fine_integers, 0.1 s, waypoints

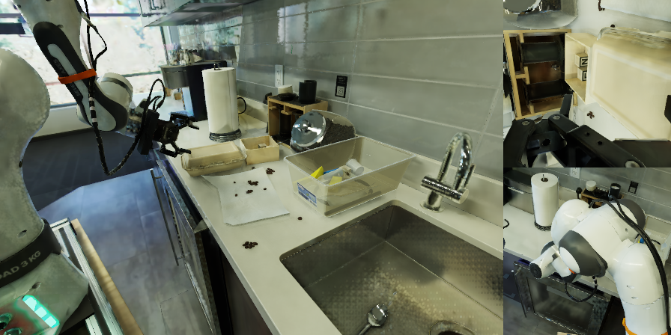R 501 282 293, 81 -37 -45, -41 19 -89, 88. Camera 82 -448 593, 61 65 -46, 71 -70 -6
50067,28220,29300,-12322,19195,-11794,8780

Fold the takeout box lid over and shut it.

48211,29609,34438,-13398,20793,-10026,8780
